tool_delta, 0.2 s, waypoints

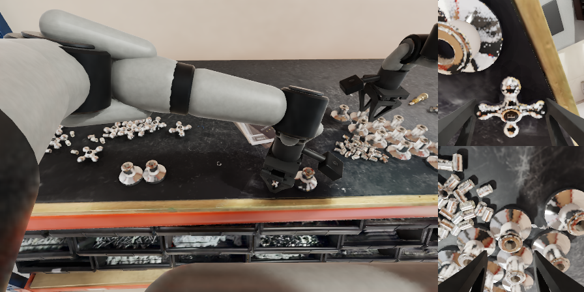R 422 368 493, 1 100 0, -3 0 100, 44. L 139 416 304, 0 100 -1, -44 -1 -90, 65. Base. Camera 439, 0 71 70, 100 0 0

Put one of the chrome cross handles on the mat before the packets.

R499498502501500500501 L500500500500500500515 B500500500
